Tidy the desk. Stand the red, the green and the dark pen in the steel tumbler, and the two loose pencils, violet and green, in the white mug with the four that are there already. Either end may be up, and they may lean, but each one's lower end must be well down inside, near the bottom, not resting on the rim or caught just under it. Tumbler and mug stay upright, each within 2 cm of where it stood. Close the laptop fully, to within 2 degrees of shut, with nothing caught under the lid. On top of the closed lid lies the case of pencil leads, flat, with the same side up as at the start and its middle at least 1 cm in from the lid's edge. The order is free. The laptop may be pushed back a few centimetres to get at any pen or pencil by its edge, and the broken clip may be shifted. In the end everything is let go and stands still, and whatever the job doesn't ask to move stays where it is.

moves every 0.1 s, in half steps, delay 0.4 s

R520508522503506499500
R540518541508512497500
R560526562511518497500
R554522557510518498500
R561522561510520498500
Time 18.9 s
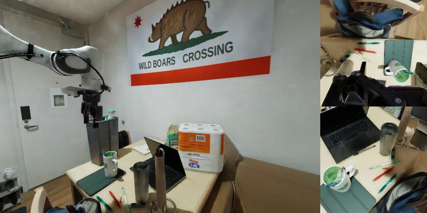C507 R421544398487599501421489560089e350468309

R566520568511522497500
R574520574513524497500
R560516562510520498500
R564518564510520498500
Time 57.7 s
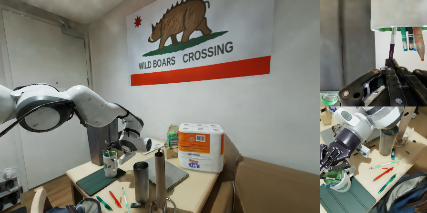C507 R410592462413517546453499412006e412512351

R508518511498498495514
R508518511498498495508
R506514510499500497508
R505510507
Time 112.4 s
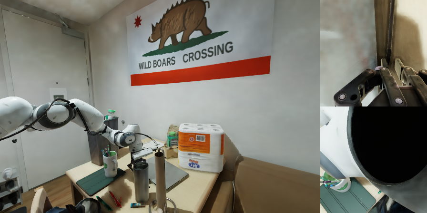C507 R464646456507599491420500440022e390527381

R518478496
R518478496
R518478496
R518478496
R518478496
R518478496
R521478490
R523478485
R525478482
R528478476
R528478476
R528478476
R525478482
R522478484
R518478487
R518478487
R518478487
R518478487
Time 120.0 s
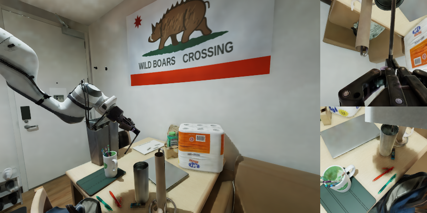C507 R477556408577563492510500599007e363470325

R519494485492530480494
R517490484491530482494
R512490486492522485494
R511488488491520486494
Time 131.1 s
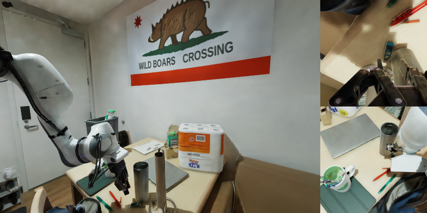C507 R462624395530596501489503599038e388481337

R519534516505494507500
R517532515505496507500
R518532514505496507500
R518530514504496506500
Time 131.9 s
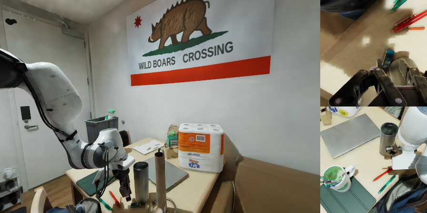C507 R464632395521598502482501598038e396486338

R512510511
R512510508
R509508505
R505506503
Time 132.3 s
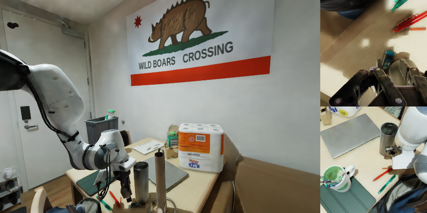C507 R464633396520598503481501598038e397487338

hold
hold
R497496501
R497496501
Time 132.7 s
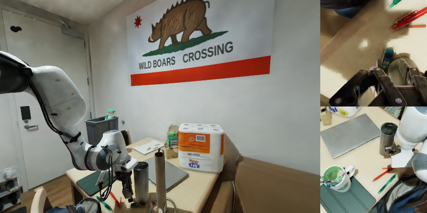C507 R466635397520598504482500598038e399489338

R498496499
R498496499
R499496497
R499496497
R499496497
R499496497
R501512498501500494500
R501526498503500490500
R501528498501500489500
R496536500502500492500
R496538503501500494500
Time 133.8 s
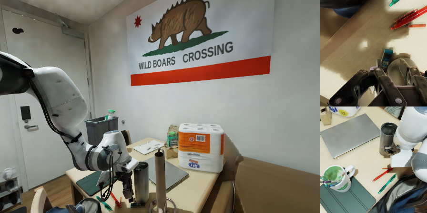C507 R466635397521598504481500598038e399489339

R496532503
R499532502
R501530503
R503526504
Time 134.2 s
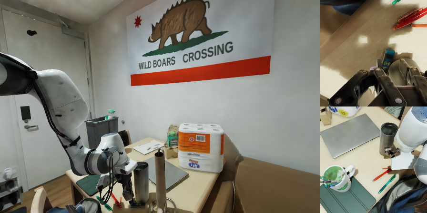C507 R466638397524597505480500598038e399490341

R504526505
R506526505
R508528506
R508530506
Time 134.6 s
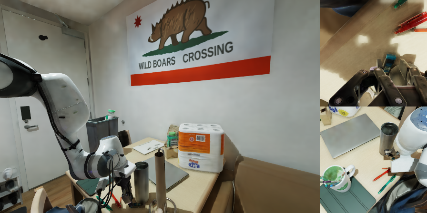C507 R465641397524597505480500598038e400492343

R506526505
R506520505
R506516505
R506512505
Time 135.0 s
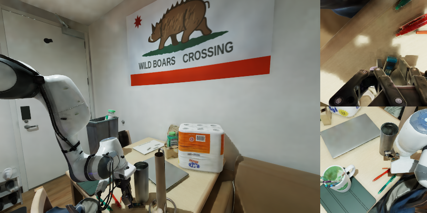C507 R465643397524597505480500598038e401493344

R506512505
R506512505
R504512505
R503510504
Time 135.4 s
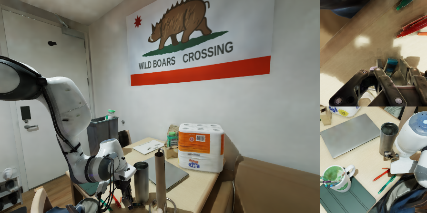C507 R465644397524597505480500598038e401494345

R503506504
hold
hold
hold
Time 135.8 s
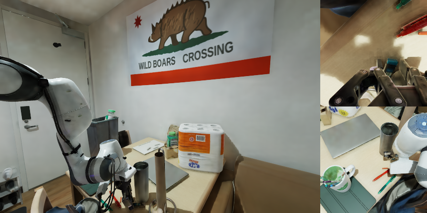C507 R466645397525597505481500598038e402495346

hold
hold
R499498497
R499498497
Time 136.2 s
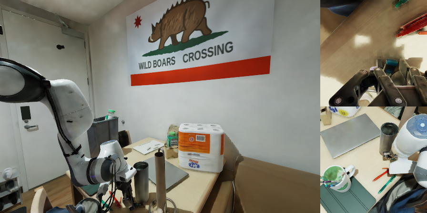C507 R466646398525597505481500598038e402496346

R499498497
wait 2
R496498498500500500462
R496498498500500500462
R496498498500500500465
R496498498500500500476
R496498498500500500480
R496498498500500500480
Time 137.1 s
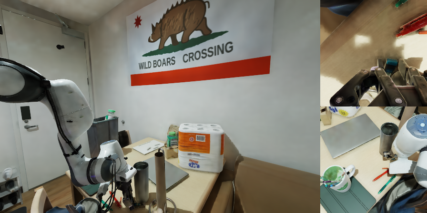C507 R466646398525597505481500598025e402496346

R498492495500500500480
R499486493
R501480489
R500476487
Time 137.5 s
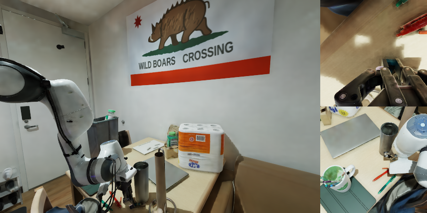C507 R467646397526597505481500598020e402495346

R502470483
R500466482
R498460483
R494454486
R487446486498500504490
R480440487
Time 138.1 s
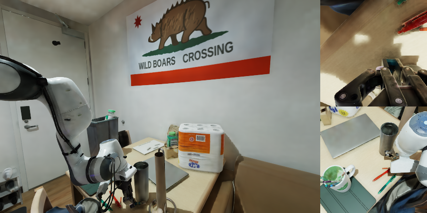C507 R468643396526596505482500598020e401493345

R454446481495510504490
R430454475494518504490
R405468471494528504490
R393480472494534504490
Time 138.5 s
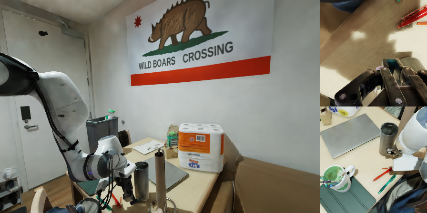C507 R468636396527596507482498598020e398489341

R393484472495534502490
R410476496495532502490
R426466521495532502490
R440456541495530502490
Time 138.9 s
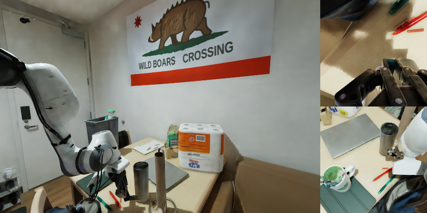C507 R457632394526596504493498600020e391484340

R460452560496524503490
R477452571495518504490
R493452580495512504490
R504464563495508504490
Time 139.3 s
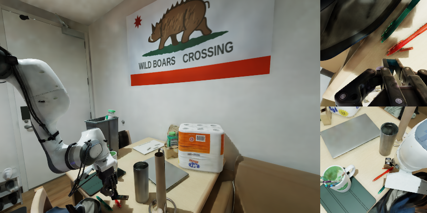C507 R445629397525597500508498600020e383480340

R510470568495506506490
R514472573495504506490
R517470585495502509490
R513482572495500509490
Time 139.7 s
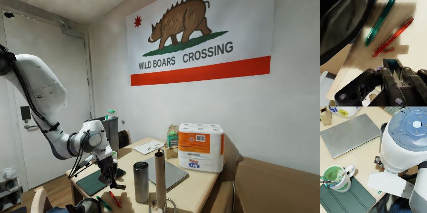C507 R442622408525597499515497599019e379478341

R518490574495500509490
R525496578495502509490
R533496589495504509490
R526502576495502509490
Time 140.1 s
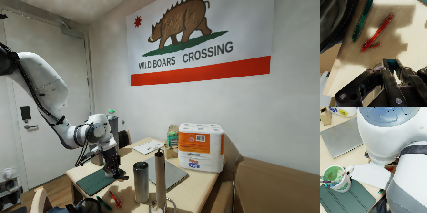C507 R444616417525597498518497598020e379479343

R534508578495504509490
R540516579495506509490
R550518586495510509490
R541518573495508509490
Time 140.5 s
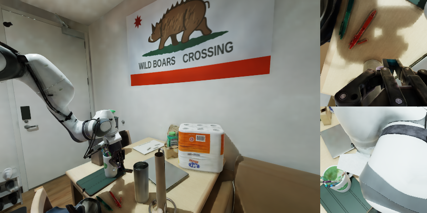C507 R448613427524597498521497598019e381482347

R550528569495512509490
R557536563496516507490
R568542564495518506490
R555538555497516505490
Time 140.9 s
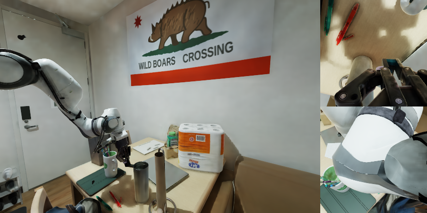C507 R455613436524597497525497597019e385488353

R558544553497518505490
R562550550495520504490
R571552550495522504490
R556546544495518504490
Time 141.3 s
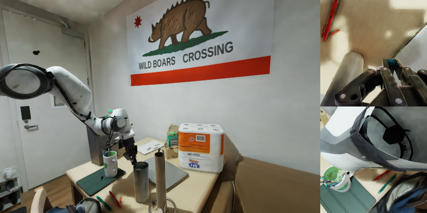C507 R464616443524597495531498595019e390495359

R558552545497518505490
R559554546497520505490
R566556547498522504490
R552550543498518504490
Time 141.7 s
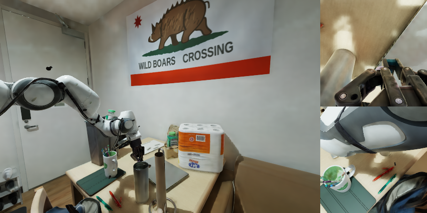C507 R474620447525597492539498592019e395505365

R541558539497516505490
R528560533499512506490
R521558529499510506490
R513550523499508506490
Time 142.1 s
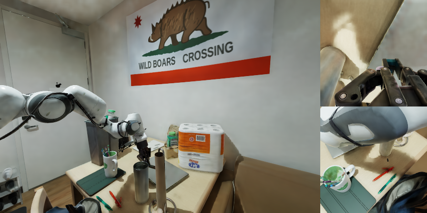C507 R485626452525596488548498588019e400519371

R504546518499506506490
R497542514500506509490
R493538510500504509490
R490536506500504509490
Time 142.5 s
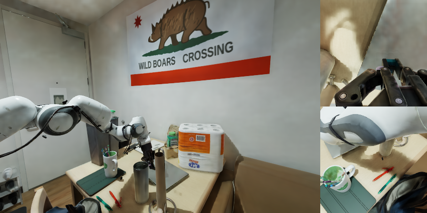C507 R489631454526596487550498586019e402528373

R489536503500504509490
R487532503500504509490
R487532503500504509490
R487530503500504509490
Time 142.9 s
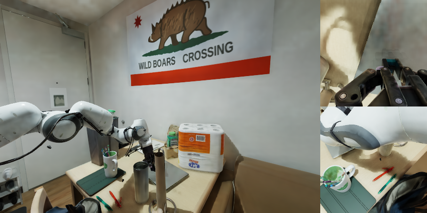C507 R490635456526596487551498586019e402534375

R487526503500502509490
R487522503501502507490
R487518503501502507490
R487516503501502507490
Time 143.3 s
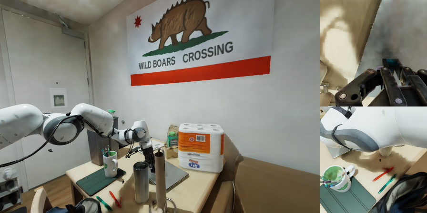C507 R490638456525596487551498586019e403536375

R487516503501502507520
R489516503501502507520
R490514502499502506520
R493510501499502506511
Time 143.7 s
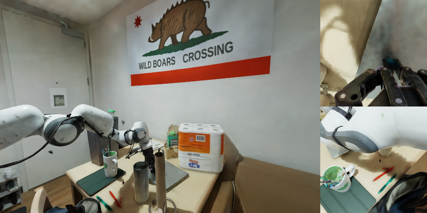C507 R490639456525596487551498586019e403537375

R496506500
hold
hold
hold
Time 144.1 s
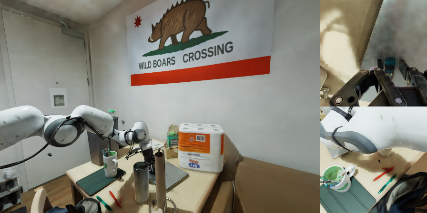C507 R489641456523596487553499585039e403539375

hold
hold
hold
hold
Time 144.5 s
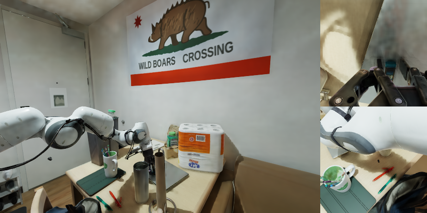C507 R489641456522597486553500585039e403540375

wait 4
R490466493504500502500
R477432488504500505500
R444412464513500514500
R413400442521502524500
R396410426524502528490
R387424413522502527490
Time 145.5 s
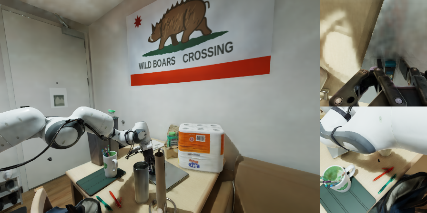C507 R488637456521597487553500585039e403534374

R378446406518500525492
R394470425515500519500
R400468433517500515500
R405462435518502514500
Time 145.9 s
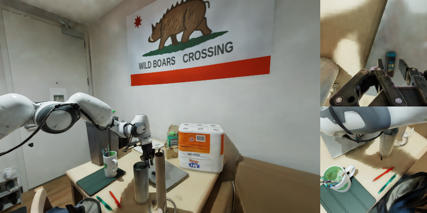C507 R482625452511599497555497583028e402519368

R404454433521502515500
R424458443517502511500
R426458437518504509500
R424462434518504509500
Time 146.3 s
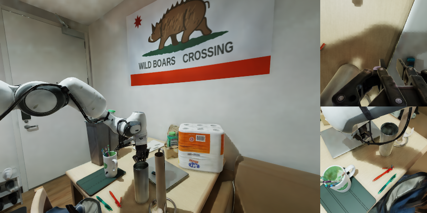C507 R471621443500600504557497582028e400503358

R416464427520506510500
R431470437514504507500
R432470431513506505500
R431472429515508506500
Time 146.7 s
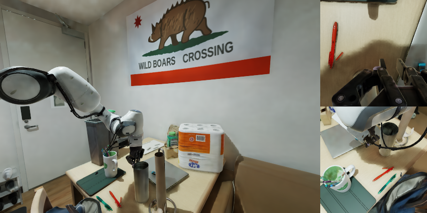C507 R460616434490599514559495580028e397493349

R426474421517510506500
R441478431512508502500
R443482423513508500500
R442486421513510500500
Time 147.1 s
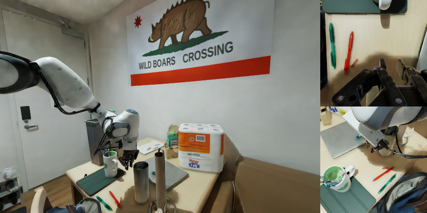C507 R453613427485597520562493578028e393486342

R438488412514512503500
R450490422509510500500
R464500416512508502500
R473510412516508504500
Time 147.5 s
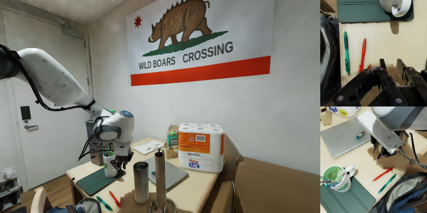C507 R446611419480594529566491575028e387480336

R479520406520508508500
R498534407522506514500
R514542415525502517500
R527544431524500519500
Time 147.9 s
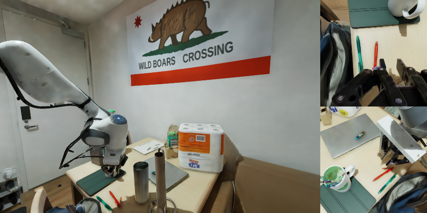C507 R441611409477590538570488571028e383477331

R544554449523498521500
R559560465523496521500
R566562478523494521500
R556554488518494518500
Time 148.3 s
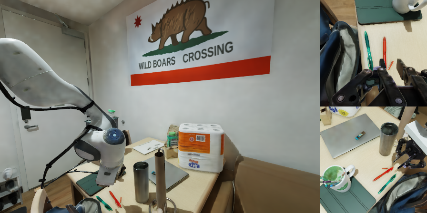C507 R442616395472582550573484567028e387478326

R551550493514494516500
R543544495511494514500
R537538494509492514500
R531534491506492510500
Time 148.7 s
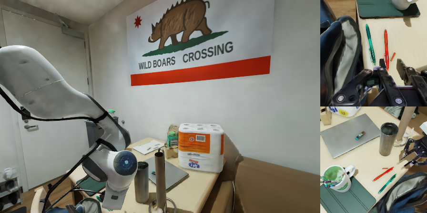C507 R450622389464572559573483566028e399485323

R526530489504494509500
R520526488503494508500
R515522488501494507500
R513520489499494506500
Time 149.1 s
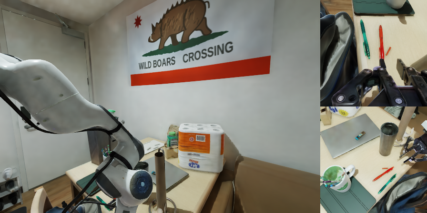C507 R457627389459565564574482565028e409493321

R511520488499494506500
R509520487499494506500
R505518487499494506500
R502514488497494505500
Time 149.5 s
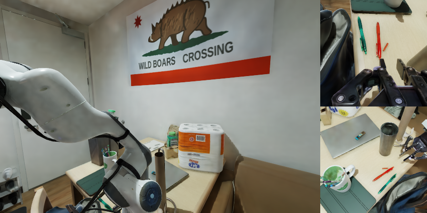C507 R460630389457562565574482565028e414498320

R497512489495494504500
R494510490495494502500
R492508489495496502500
R492506489495496502500
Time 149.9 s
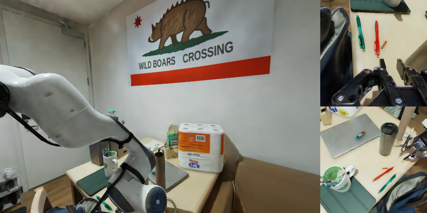C507 R462631389455560566574482565028e416501320

R493506492496496503500
R494504495
R497502496
hold
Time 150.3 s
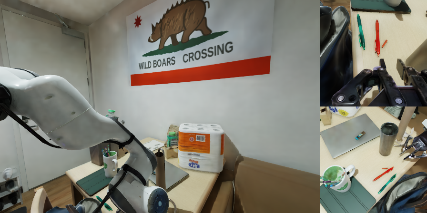C507 R462632388455560565572482567028e417502320

hold
hold
hold
hold
